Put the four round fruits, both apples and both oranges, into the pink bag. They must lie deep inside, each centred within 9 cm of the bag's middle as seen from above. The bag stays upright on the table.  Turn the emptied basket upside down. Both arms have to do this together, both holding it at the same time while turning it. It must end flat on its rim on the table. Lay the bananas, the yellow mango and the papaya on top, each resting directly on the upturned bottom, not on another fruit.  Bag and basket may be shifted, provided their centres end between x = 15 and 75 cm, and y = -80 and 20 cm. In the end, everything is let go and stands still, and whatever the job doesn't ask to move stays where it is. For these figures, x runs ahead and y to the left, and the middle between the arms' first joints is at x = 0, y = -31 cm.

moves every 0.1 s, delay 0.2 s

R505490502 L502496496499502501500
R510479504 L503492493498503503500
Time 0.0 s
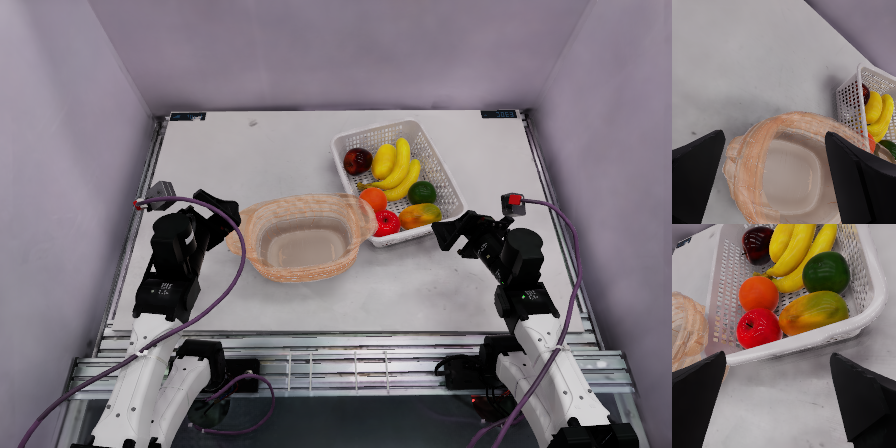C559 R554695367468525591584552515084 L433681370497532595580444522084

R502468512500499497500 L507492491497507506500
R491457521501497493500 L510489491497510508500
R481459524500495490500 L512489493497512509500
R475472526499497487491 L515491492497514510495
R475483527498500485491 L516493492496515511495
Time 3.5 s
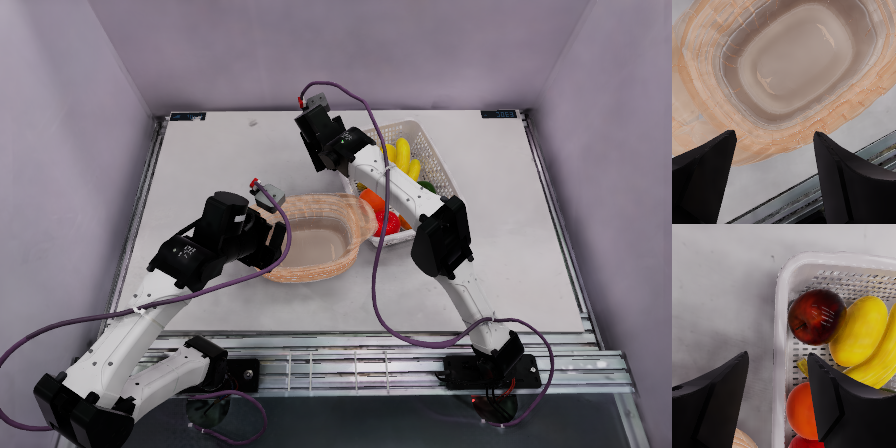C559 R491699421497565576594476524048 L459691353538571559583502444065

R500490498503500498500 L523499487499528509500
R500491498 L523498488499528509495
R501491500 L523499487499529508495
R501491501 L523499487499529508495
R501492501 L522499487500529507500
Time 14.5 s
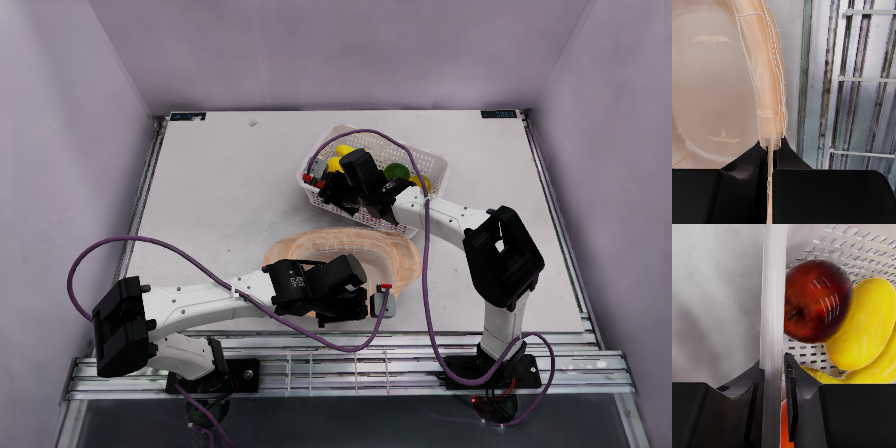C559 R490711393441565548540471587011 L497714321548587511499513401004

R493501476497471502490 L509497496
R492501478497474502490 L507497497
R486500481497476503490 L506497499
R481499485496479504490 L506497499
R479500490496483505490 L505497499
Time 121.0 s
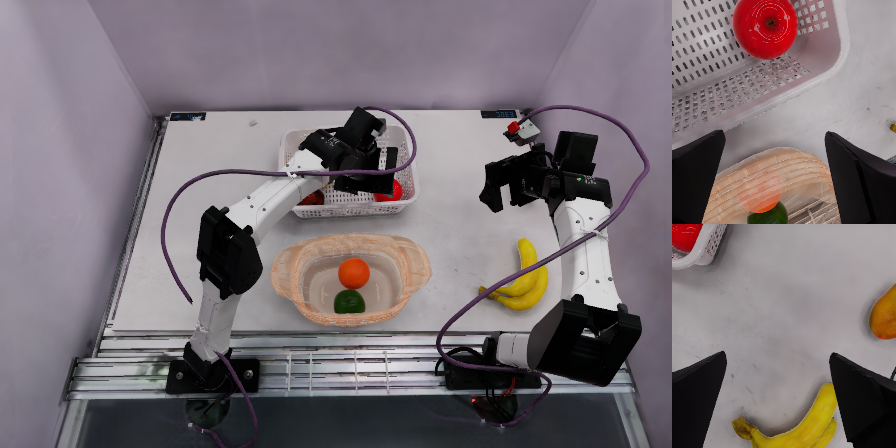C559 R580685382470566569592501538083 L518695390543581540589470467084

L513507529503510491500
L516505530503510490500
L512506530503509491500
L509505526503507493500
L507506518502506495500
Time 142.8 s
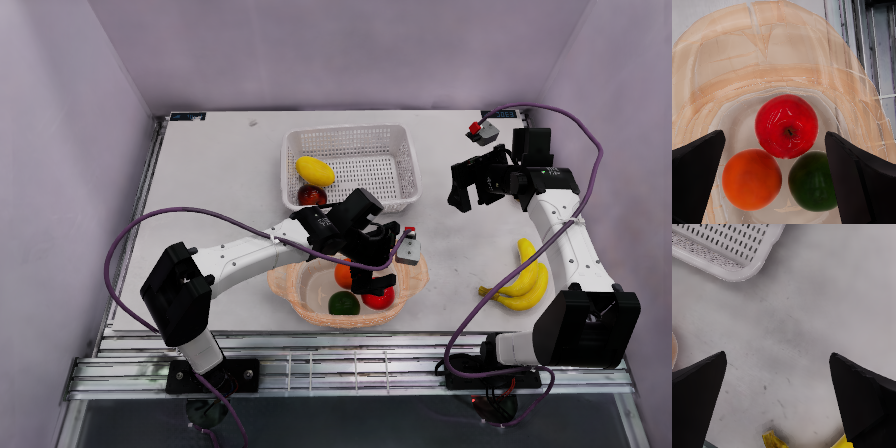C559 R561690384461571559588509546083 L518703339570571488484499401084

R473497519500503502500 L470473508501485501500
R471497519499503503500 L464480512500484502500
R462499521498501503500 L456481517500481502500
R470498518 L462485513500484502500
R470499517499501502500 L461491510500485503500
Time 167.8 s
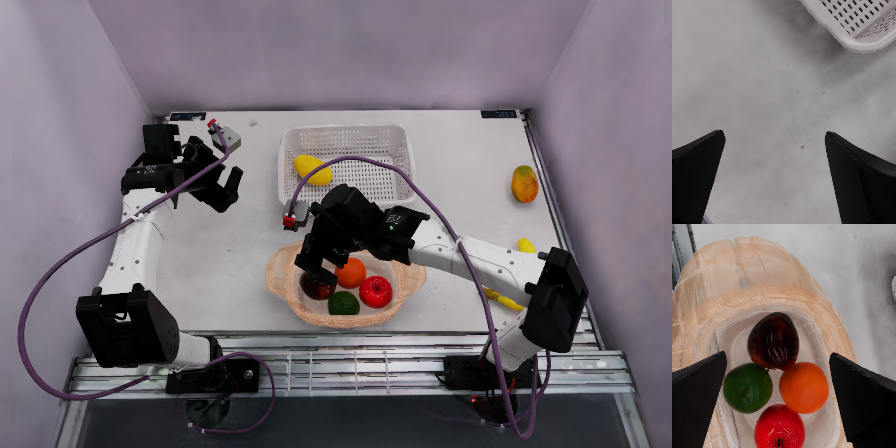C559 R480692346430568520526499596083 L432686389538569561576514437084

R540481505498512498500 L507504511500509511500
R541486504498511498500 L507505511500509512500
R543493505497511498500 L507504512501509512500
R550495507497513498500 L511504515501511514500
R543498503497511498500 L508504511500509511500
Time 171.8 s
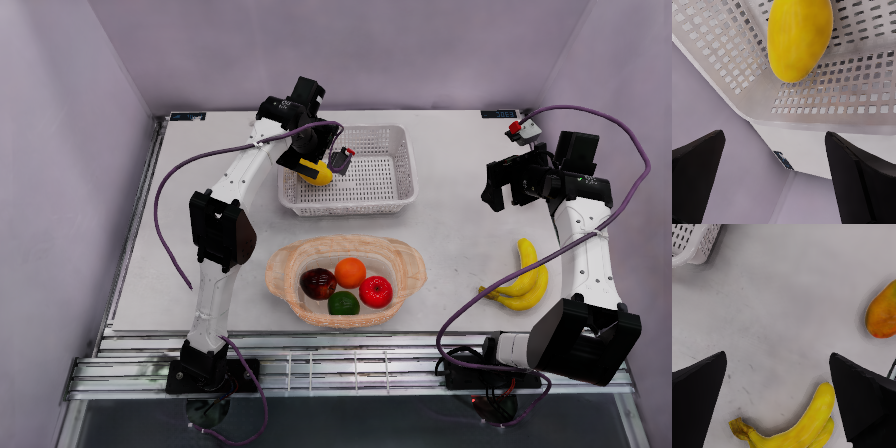C559 R581685382472566570593500537083 L472698422516591538456541420084

R497501498 L500513507500500504500
R498502497 L500513507501500504500
R499502498 L500516507500500504500
R500501498 L501515506500500504500
L500513505500500504500
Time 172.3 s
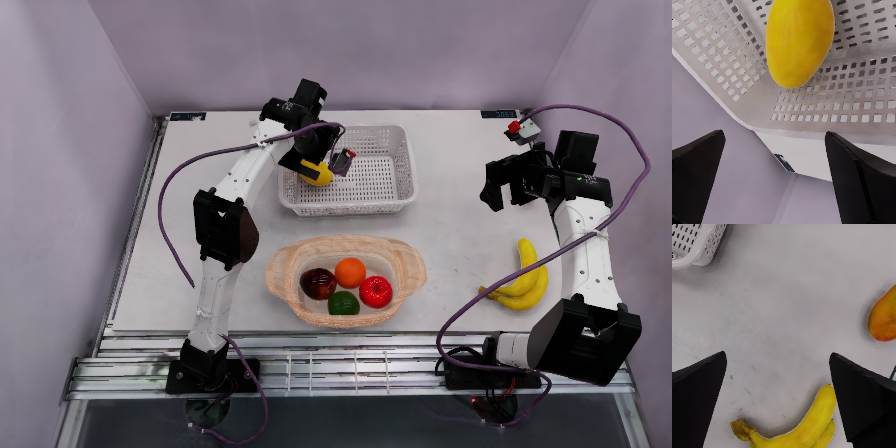C559 R580684382470565570592501539083 L472700424516591537455540420084

L500511504500500503500
L499508503500500503500
L499508503500500503500
L498508502500500503500
L498508502500500503500
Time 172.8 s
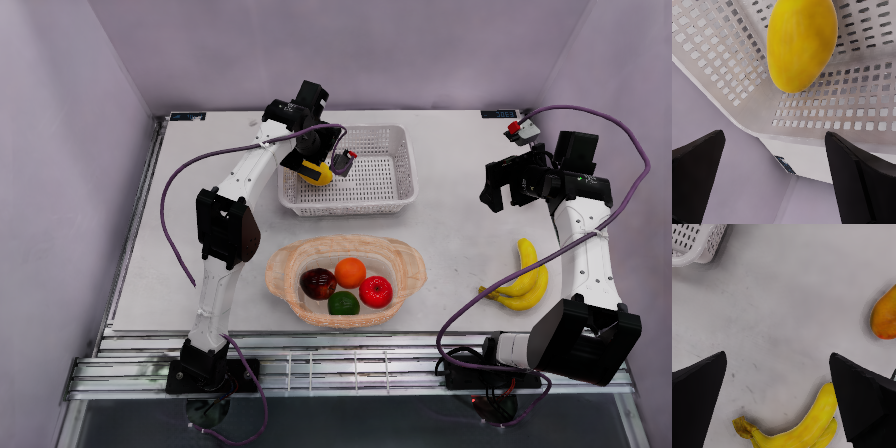C559 R580685382470566569592502539083 L473702425515591538455540420084

L498508502500500503500
L499508500499500503500
L499508499
L499505498
L499501498
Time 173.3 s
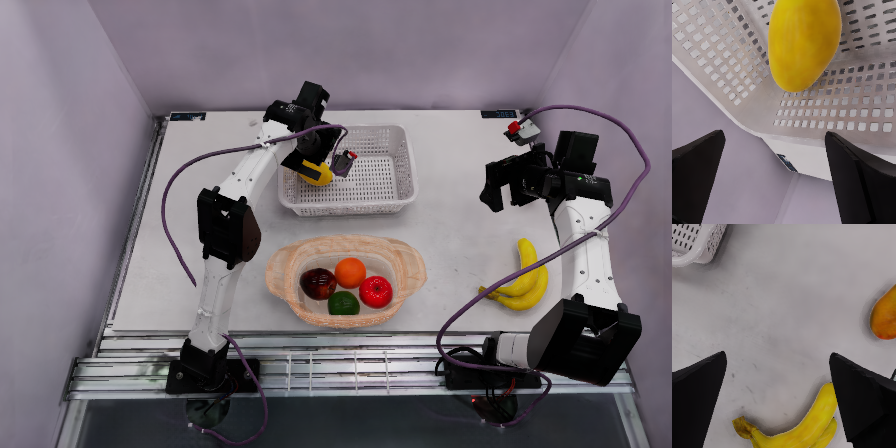C559 R580685382470566569592502539083 L473703426514591538454540421084

L499499499
L499499499
hold
hold
hold
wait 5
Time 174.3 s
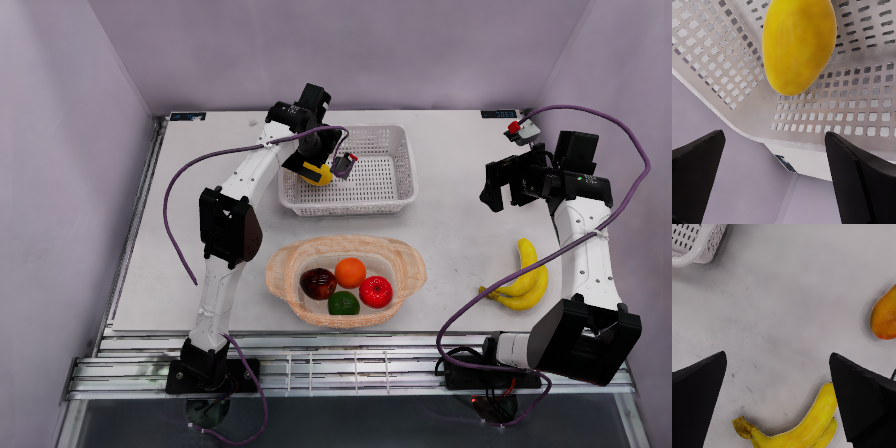C559 R580685382470566569592502539083 L473704425513592537454539420084

hold
L501508501499503502500
L501518503498506504500
L501532505497509507500
L501545506496511510500
L503551508495512511500
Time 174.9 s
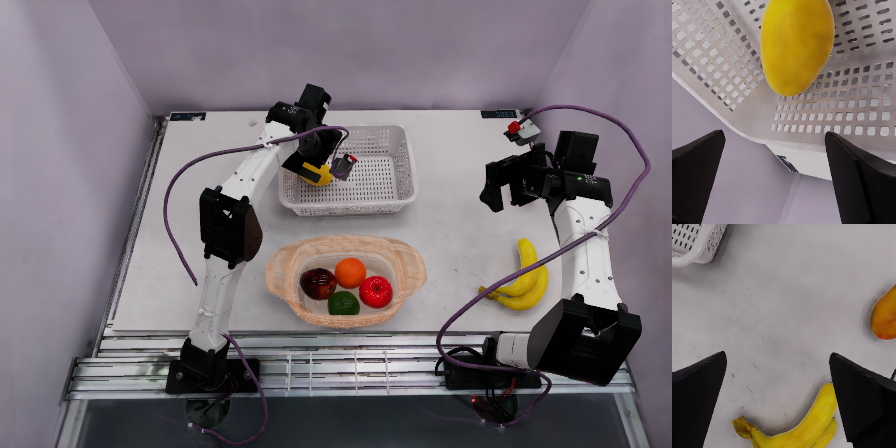C559 R580685382470566569592502539083 L473705425512592536451537421084

L504549511496512510500
L505541512499510507500
L507530514502507504500
L507520514504504501500
L507519512503502501500
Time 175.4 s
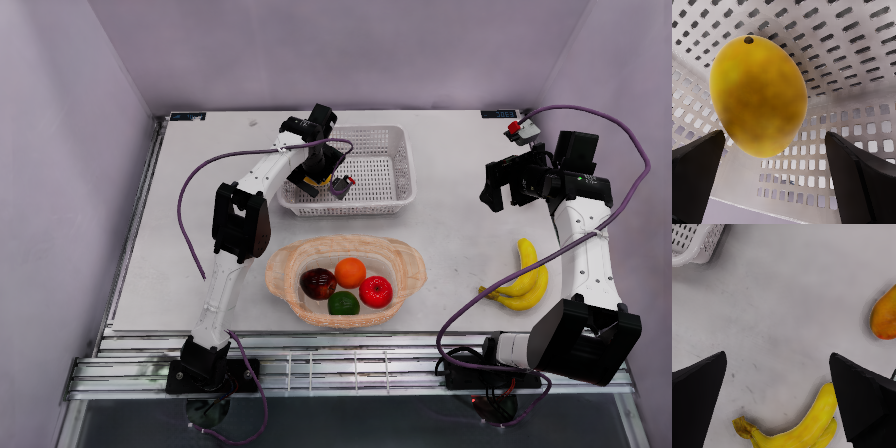C559 R580685382470566569592502539083 L473724427505596527438524426084

L506520509
L505520507
L505511507
L505502508
L504499509503500499500
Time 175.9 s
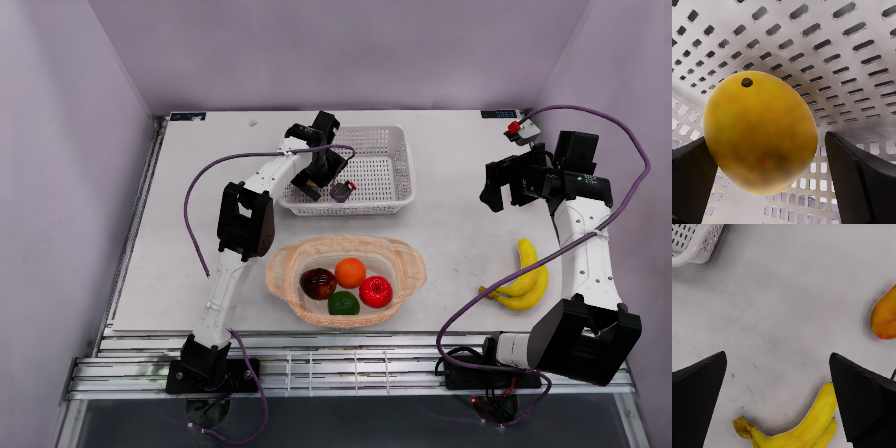C559 R580685382470566569592502539083 L474731429505596527436524427084

L504499508503500499500
L503501506503500500460
L503501505502500500460
L503501505502500500460
L502502504502500500460
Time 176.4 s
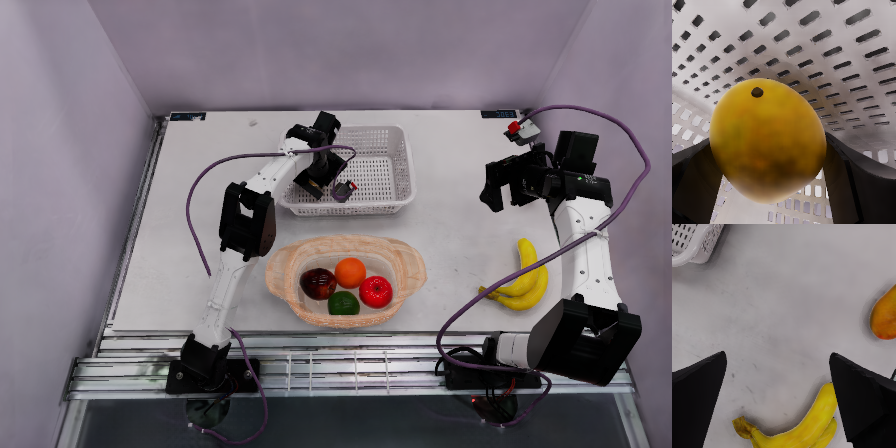C559 R580685382470566569592502539083 L475732430505596528436525428071

L502501504502500500460
L502501504502500500460
L502492505
L502483506
L500476504
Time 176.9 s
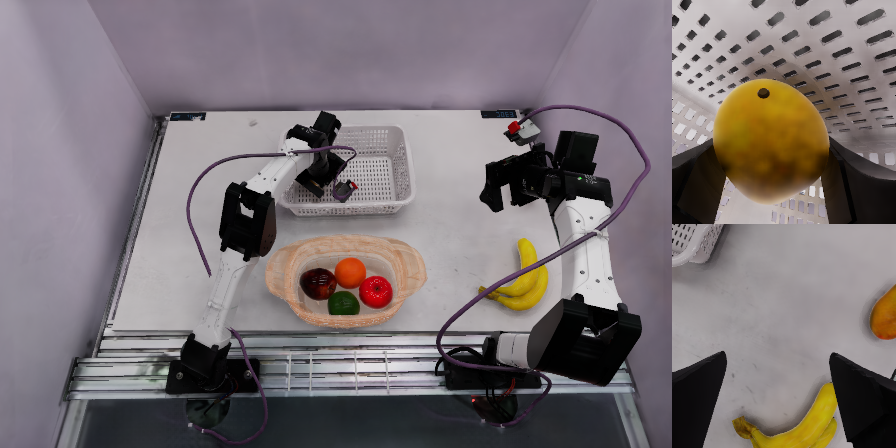C559 R580685382470566569592502539083 L475732431505595529436526428068

L497473497500500500490
L493478490
L492481487497500501490
L493481490
L495480492
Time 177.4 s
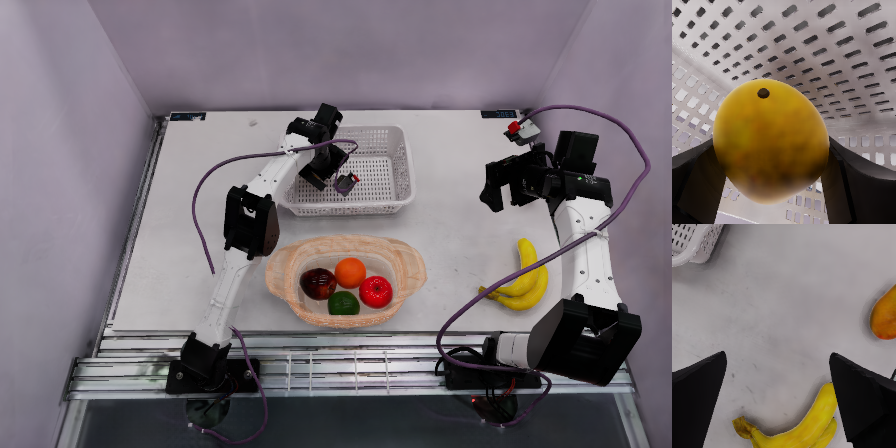C559 R580685382470566569592502539083 L476727434506595531436528428068

L496479494
L496478495
L497478496
L496478496
L497479497
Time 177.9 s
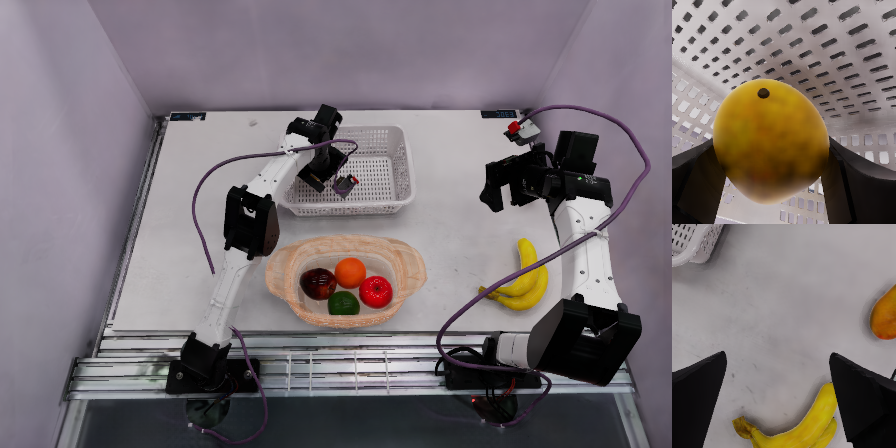C559 R580685382470566569592502539083 L476728432505595529436525428068

L498482498
L500491498
hold
L500508499
L500509500
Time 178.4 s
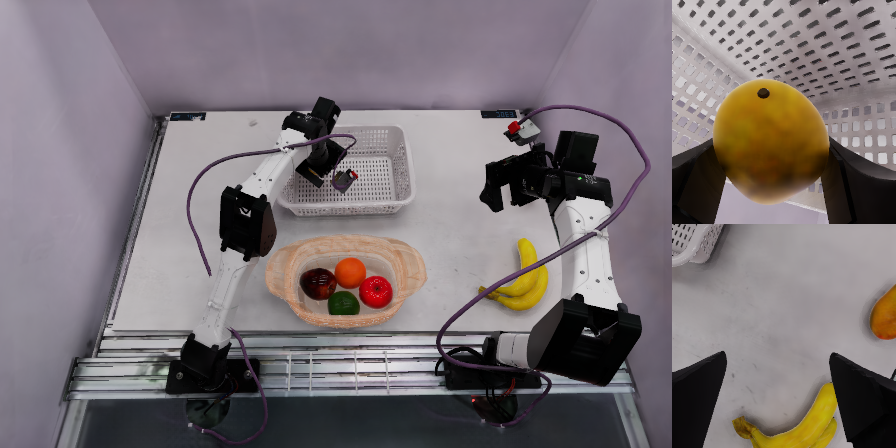C559 R580685382470566569592502539083 L475720431506595532436528429068

L501507500
L502507501
L502506501
L501506501
L501506501
L501506501
L501506501
L501505501
L501502501
L501499501
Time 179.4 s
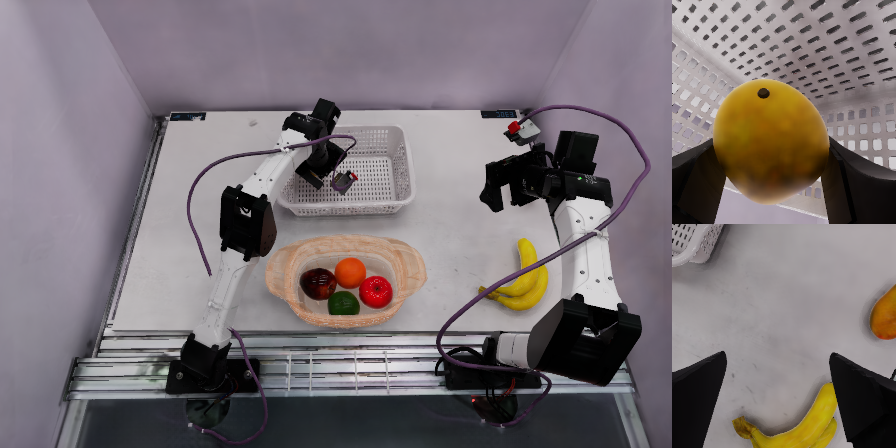C559 R580685382470566569592502539083 L475722431505595530436526428068

L501496502
L501496502
L501496501
hold
L499502499
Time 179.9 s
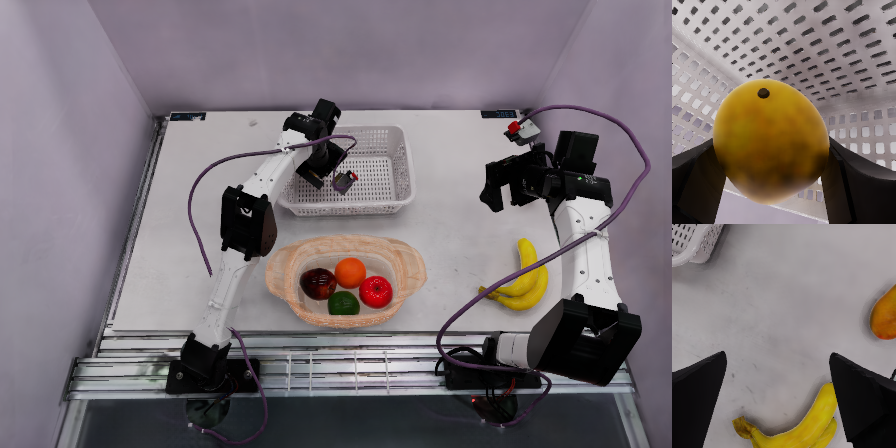C559 R580685382470566569592502539083 L475722431506595531436527429068

L499502499
L499497501502500500490
L501493503506500498490
L497471500508500497490
L495439499512500496490
L498427505514500495490
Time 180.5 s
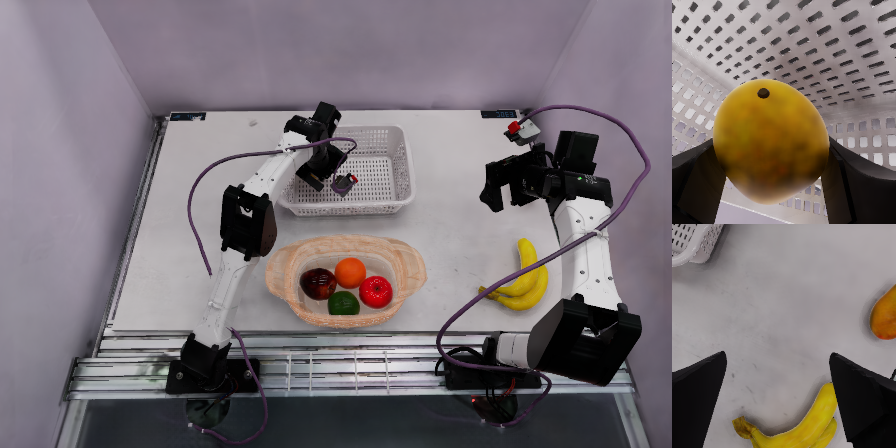C559 R580685382470566569592502539083 L475726430505596529435525428068

L496412499513499495490
L491413491509498497490
L480419475505496499490
L469423459502495500490
L470448461500495501490
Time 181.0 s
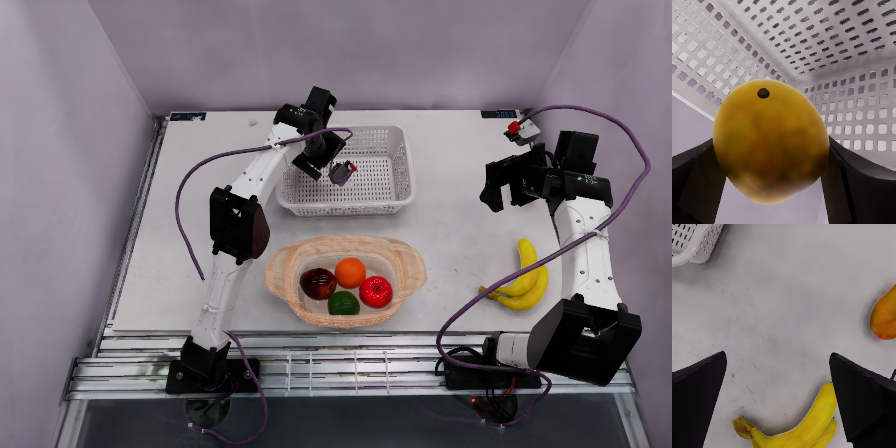C559 R580685382470566569592502539083 L475705430510592539437536431068

L469456463500494501490
L469467468499493502490
L465477465496493503490
L469480472497493503490
L467478468498493503490
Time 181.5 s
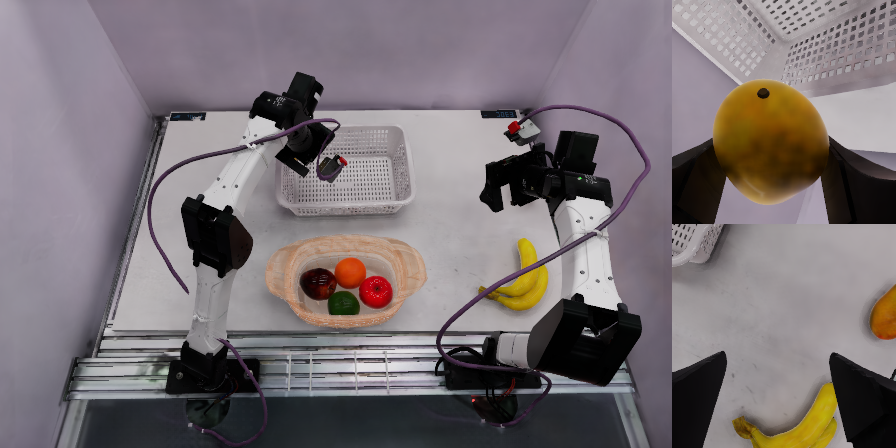C559 R580685382470566569592502539083 L468688418509592538438536430068

L466476465499493502490
L463478459497493503490
L468478468499494502490
L468479468500494502490
L467486465499494502490
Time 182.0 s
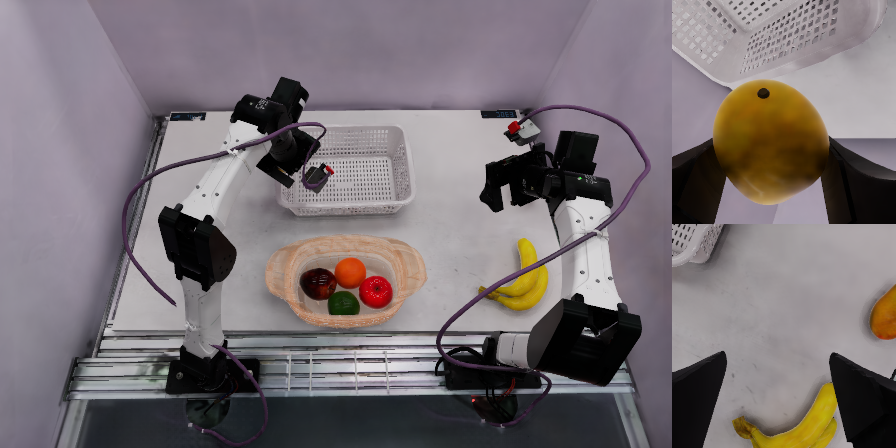C559 R580685382470566569592502539083 L459684406506594533441530425068

L463488459498494502490
L469486468499494502490
L469484468500494501490
L470487466500494501490
L465491459498494502490
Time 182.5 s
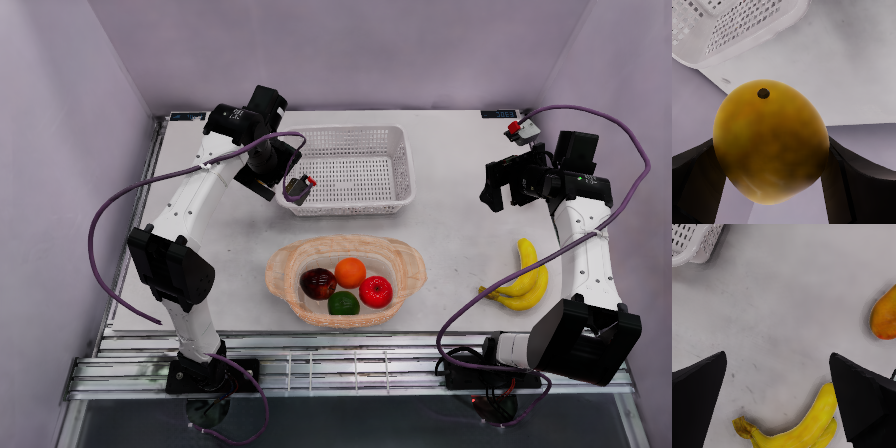C559 R580685382470566569592502539083 L450679395504595532443528423068

L470490466499495502490
L471487466500495501490
L471490464500495501490
L467494458499495502490
L472493465499496502490
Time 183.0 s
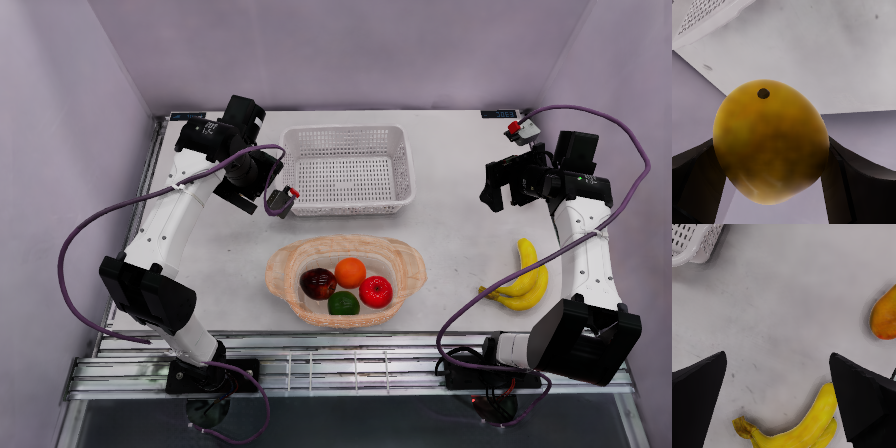C559 R580685382470566569592502539083 L441676383502595532447528420068

L473493465499496501490
L472495465499496502490
L468500459497496502490
L474499465498497502490
L475500464
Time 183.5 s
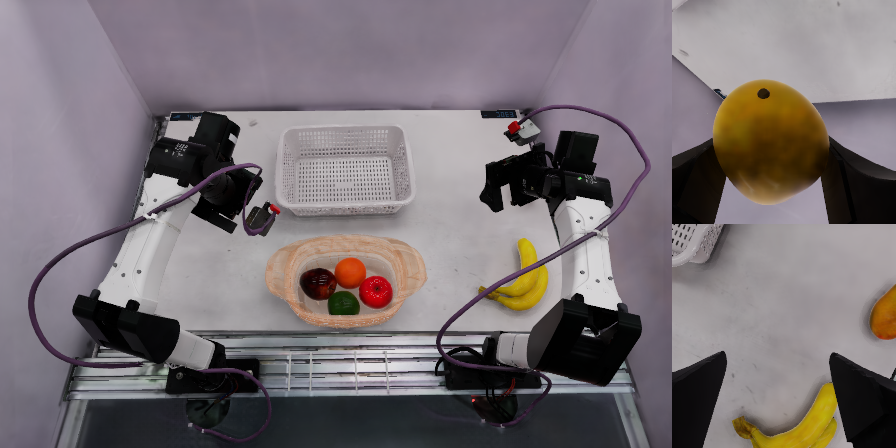C559 R580685382470566569592502539083 L431673371500595532451528418068

L475506464498498501490
L471512459497497501490
L477508467498498501490
L481515470498499500490
L483525473498499500490
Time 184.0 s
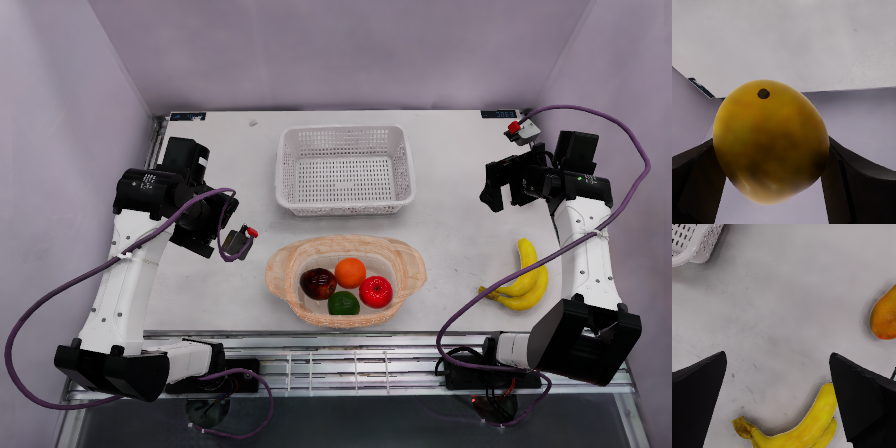C559 R580684382470566569592502539083 L421673358498595533455528415068

L481536472497498500490
L486525481
L492525491502500500490
L496532499502500500490
L497544500501498500490
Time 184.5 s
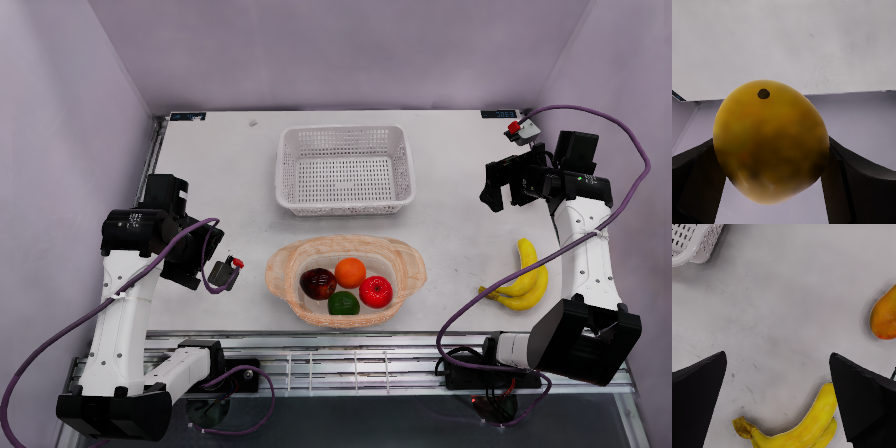C559 R580684382470566569592502539083 L414682347497595530458526413068

L497533502
L498530506503497500490
L498532507504496500490
L497539505503496500490
L497542504503495500490
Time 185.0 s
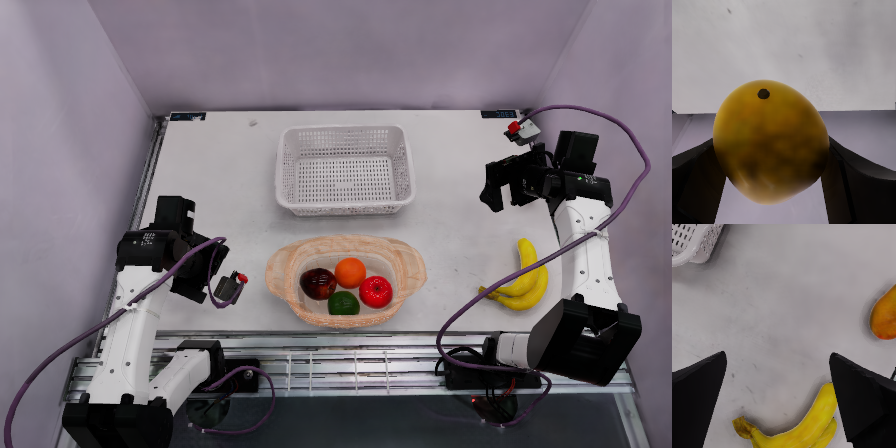C559 R580684382470566569592502539083 L414696345497596528458524413068

L497540507504495501490
L497531507505495501490
L497530507504495501490
L496527508505496501490
L496524506504497502490
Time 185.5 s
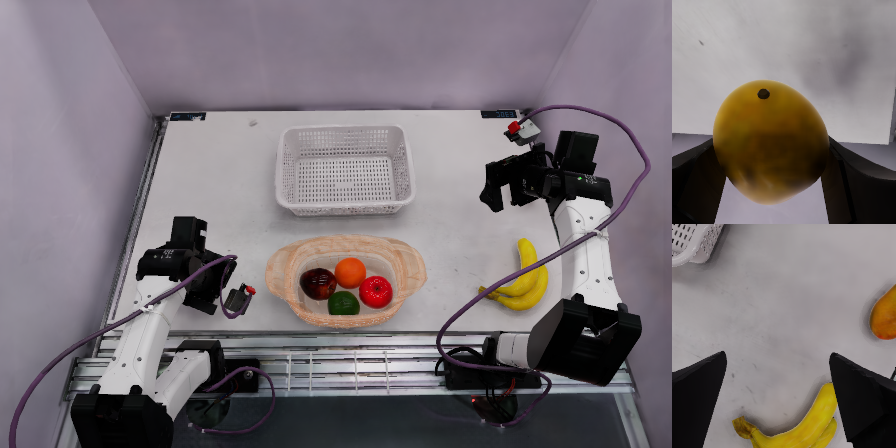C559 R580684382470566569592502539083 L414713344497596527461523411068

L496522505503497502490
L497518505504497502490
L496517504503497502490
L496514503502498502490
L496511503502498502490
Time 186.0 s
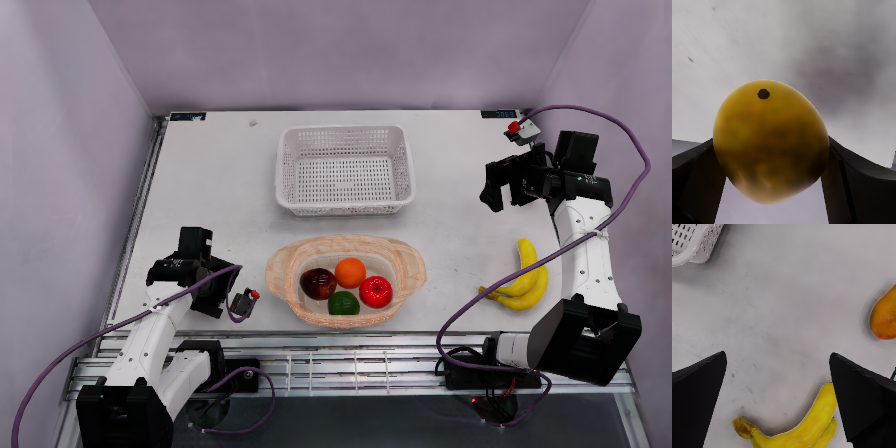C559 R580684382470566569592502539083 L414722345497596529462526411068

L496511502501498502490
L496512500
L496513499
L496512500
L496511500
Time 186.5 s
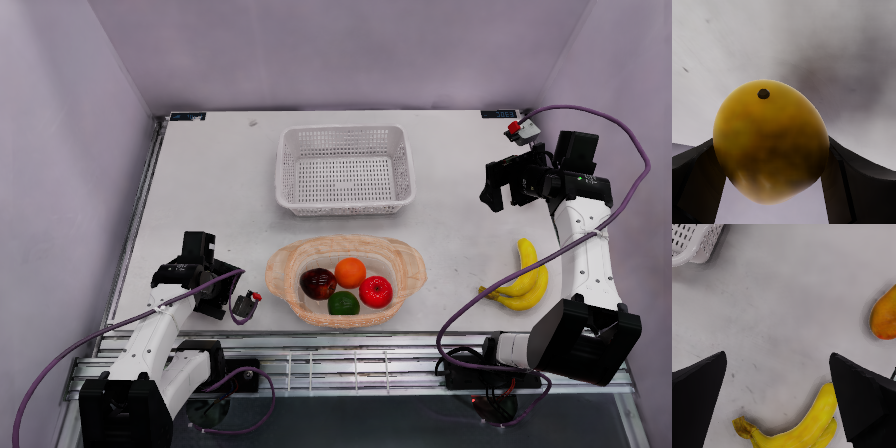C559 R580684382470566569592502539083 L414726346497595530463527411068

L496508500
L496506499
L496504499500498502517
L496504498500498502517
L495504497500498502517
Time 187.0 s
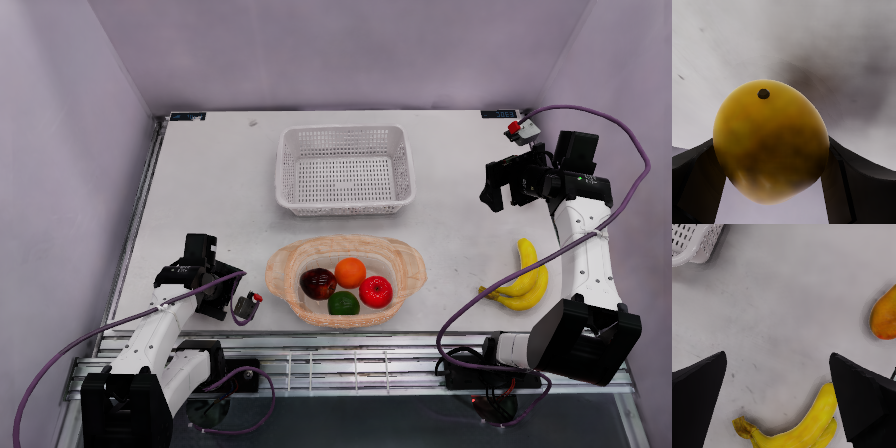C559 R580684382470566569592502539083 L414728347497595531463527411068

L495504497499498502500
L496503497
L498501499
hold
hold
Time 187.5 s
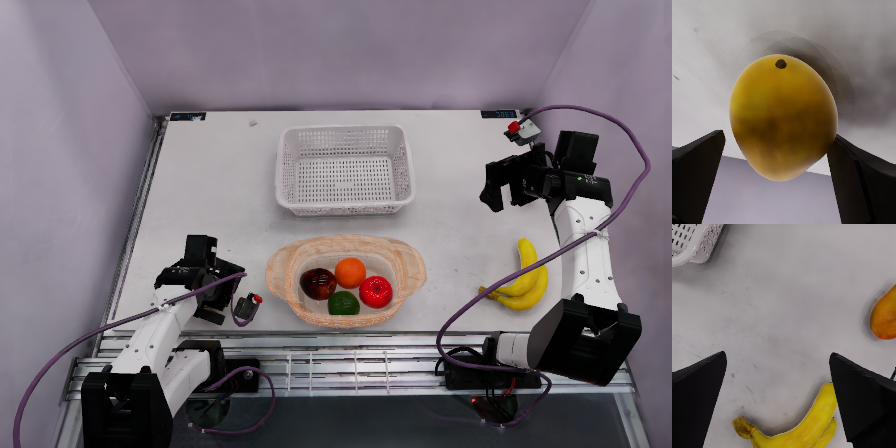C559 R580684382470566569592502539083 L413729346496595530463527411084

hold
hold
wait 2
R497502503503497499500 L499489499501500500500
R495504506506494499500 L497478498
R492507509509491498500 L497464497
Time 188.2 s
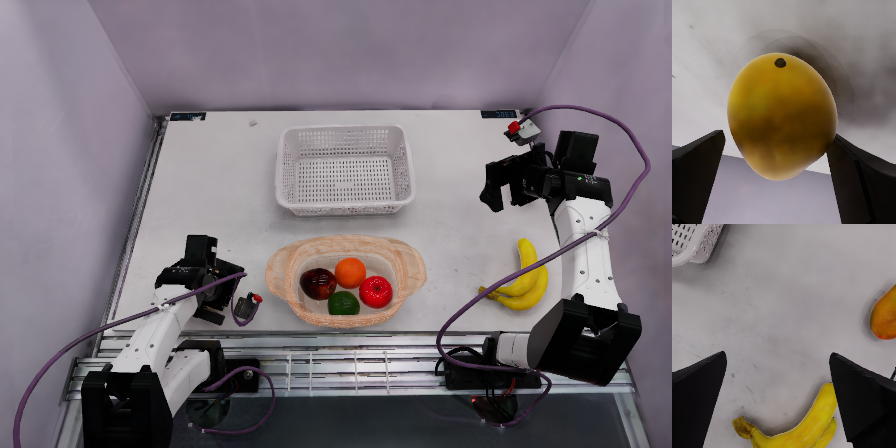C559 R580684382470566569592501539083 L413729346495595530464526411084

R489511510510487498500 L497451497502500499500
R487509509511486498500 L497449496501500498500
R483507513515483497494 L499452492503499491500
R481508516518480497494 L502454491505499484500
R478509518520478496493 L508453496508500479494
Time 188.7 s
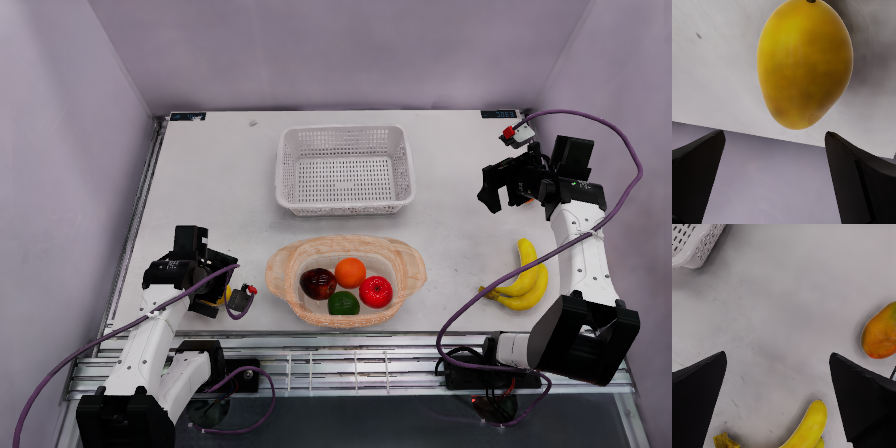C559 R579687385467560572589495545082 L411716347494594534466531411084

R477507519521477495500 L515450503511502477494
R481504515517482496500 L519464505508505481495
R481506514516482496500 L523469514509507480500
R481507514517482496500 L526473523509507479500
R482508511514484497500 L523475524509506482500
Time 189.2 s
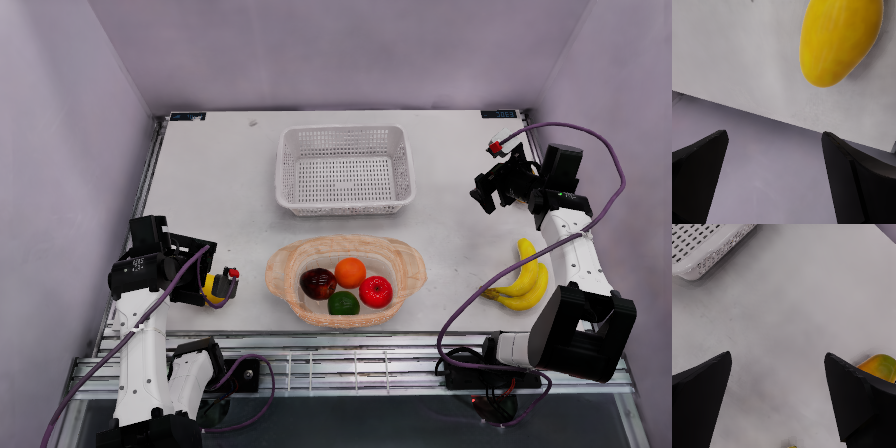C559 R575690391456548576578479559075 L411700347509589545479546414079

R481511511515483497494 L524476533512506482493
R481509512516482496494 L525478539516505481493
R482508509514484497500 L522479537516504483495
R480509510516483496500 L523481541520505483500
R479510511518482495500 L524486543522507483500
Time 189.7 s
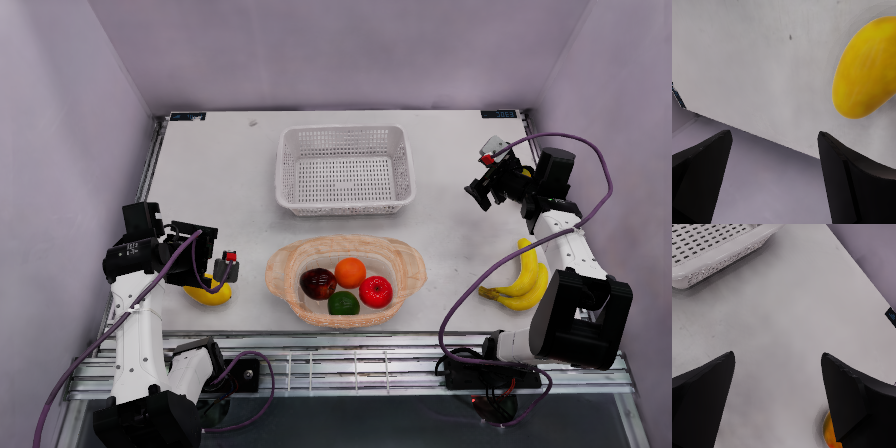C559 R572693397446538576567465565070 L417697355527583549485554417072

R477512513521480494494 L526492546525509482495
R477513514522479494494 L526492548526511481495
R477511513523479494493 L526489551528513482493
R476508512525479493500 L527485553530514483500
R476507511525479493500 L528483553530516484494
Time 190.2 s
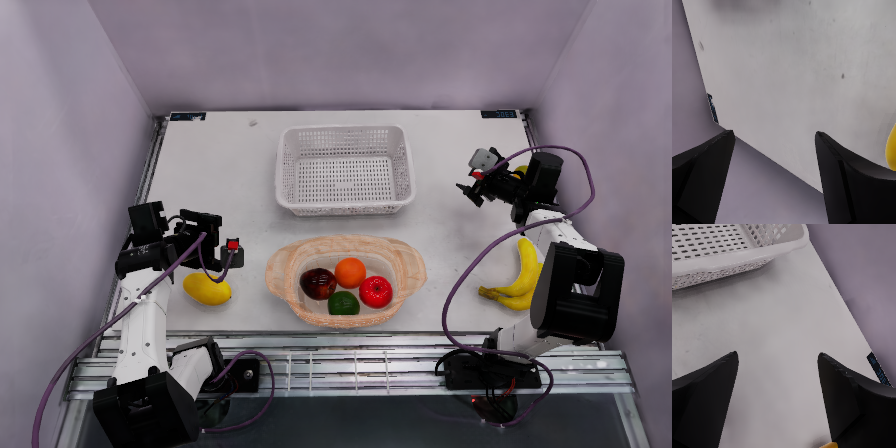C559 R568698403435527572552447567064 L423700369543566562493571430067

R476508510525479493500 L527481553531518484500
R476508510525480493495 L528478553531520485495
R477507510525480493495 L529477552531522486500
R481500507520485495500 L524473537526518491500
R482496508521485495500 L524472534526519492500
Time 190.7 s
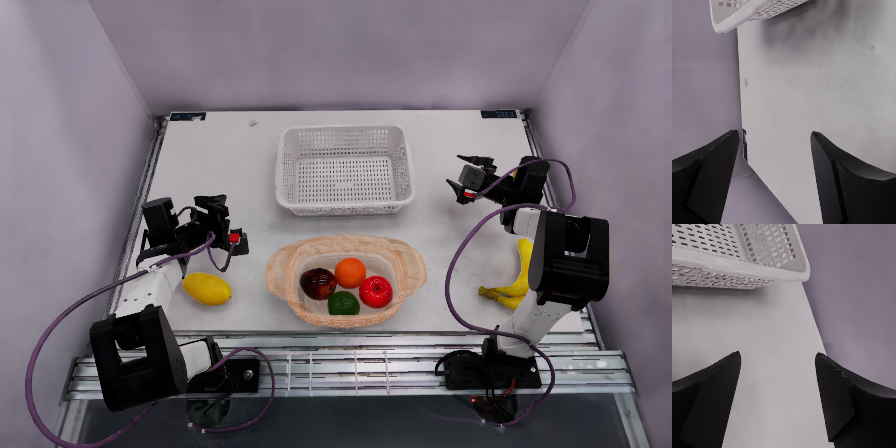C559 R563704410423515562534427559059 L430706387562541567500585448060

R482495510523485495500 L525472535526521492500
R484497508518487496500 L521476528521518494500
R483504508518486496494 L521479532521520494493
R482503507519485495494 L522472534524522495493
R484501506516488496500 L519472529522519496495
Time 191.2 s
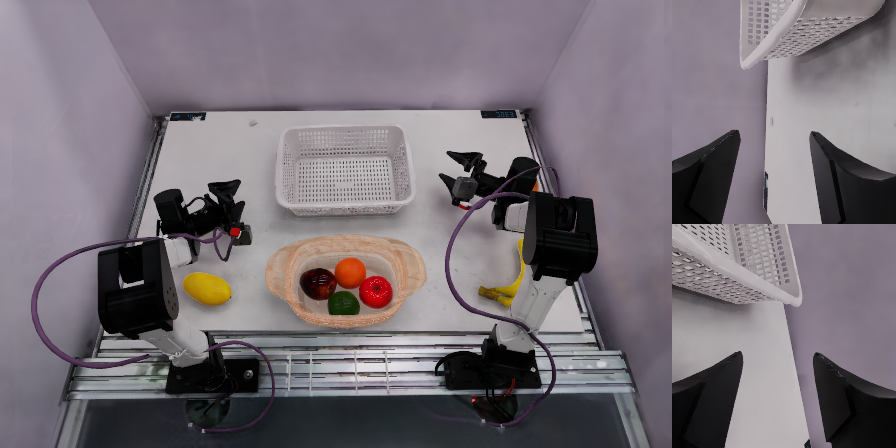C559 R559706415416507553522413545056 L436710400576523561502593463058

R483505506517487495500 L521482528519521497500
R483506506518486495500 L522483526519522497500
R485504506515488496500 L518481523517519498500
R485508505514489497495 L517489521515519498494
R485507503513489497495 L516491515514519499494
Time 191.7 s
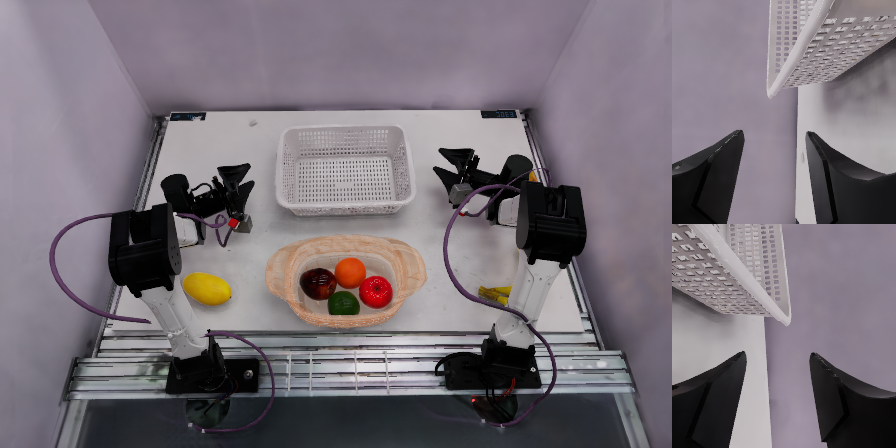C559 R556707420410501543511404527051 L442708413587508548502598480052

R486506505513489497500 L516490519514519500500
R488506503509492497500 L513493513511515500500
R489505500507493498500 L512496506508512500500
R490505500505494499500 L510497503507510500500
R491507501504494499500 L508499505505508500500
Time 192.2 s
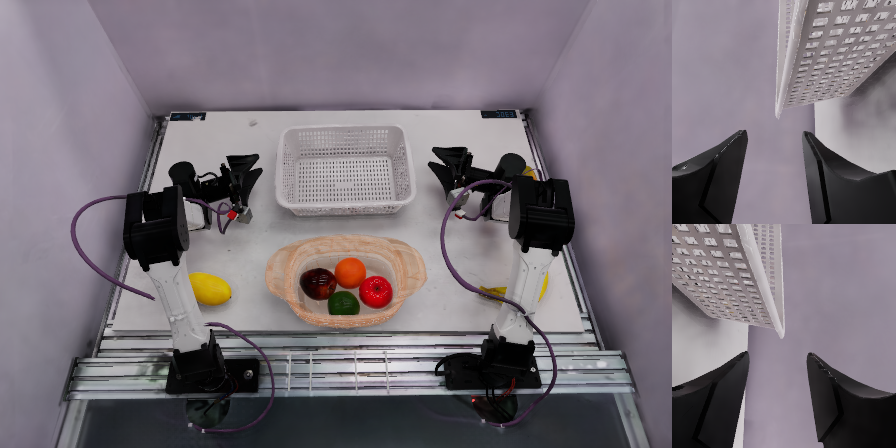C559 R553709423406499533505401512047 L446710422594502534501600491047

R491509501502495499500 L507500505505507500500
R491508500500496500500 L506499505504506501500
R491506501501496500500 L506499505504506501500
R492508501501496500500 L506499505504506501500
R493509501499497500500 L505500505504505500500
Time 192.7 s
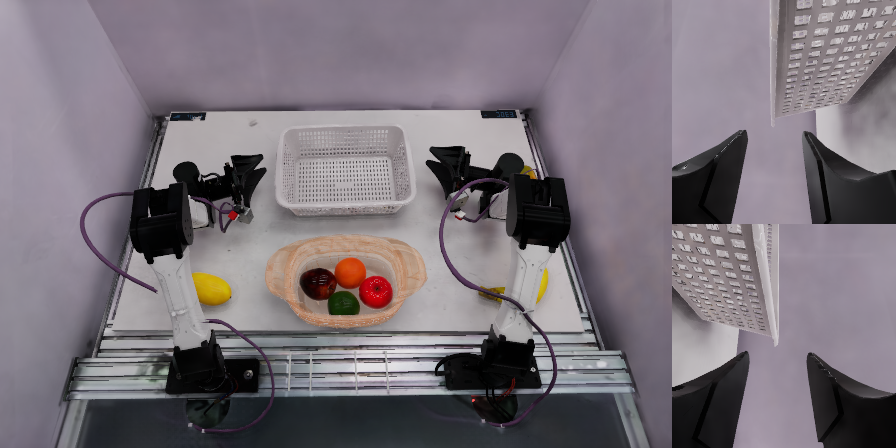C559 R552709423404498528503400503047 L448712423596501529501600494047

R493507500497497500500 L505501503502504500500
R494506499496498500500 L504498501502504500500
R494506500495498500500 L504493501503504501500
R494506500494499501500 L503491501503503501500
R494506500494499501500 L503492501503503501500
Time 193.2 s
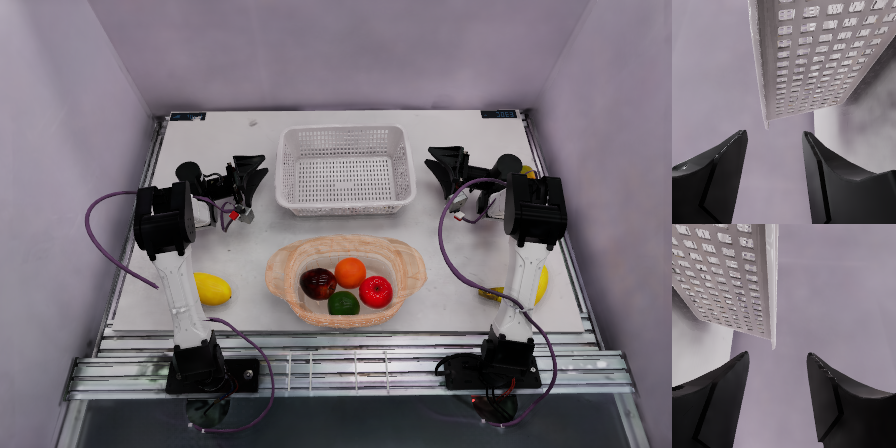C559 R551710424403498526502400498047 L448714424596500527501600495047

R495504500495499501500 L502493501502503500500
R497503500496500501500 L502494500
R500502501497500501500 L501495500
hold
hold
